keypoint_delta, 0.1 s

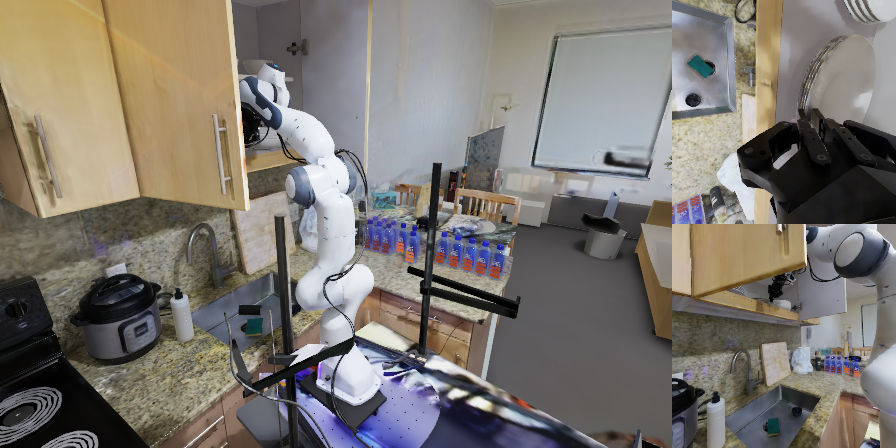R -385 182 1429, -50 82 29, -70 -58 41, 13. Camera 883, 0 34 94, 100 0 0

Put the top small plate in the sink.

R518505489461468523484478510
